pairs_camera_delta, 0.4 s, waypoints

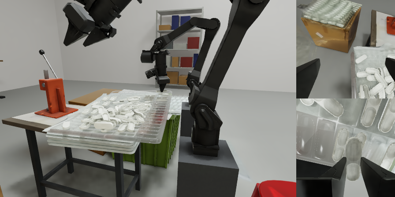R 74 -50 948, 5 93 37, -7 -37 93, 16. L -192 -154 473, -74 60 31, 18 -26 95, 86. Camera 339, 0 -97 -25

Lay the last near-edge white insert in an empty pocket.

R: position x=+9 y=+8 z=+51 rotation rx=+1.5 ry=+13.5 rz=+4.2 grip=-3 | L: position x=+0 y=+0 z=+0
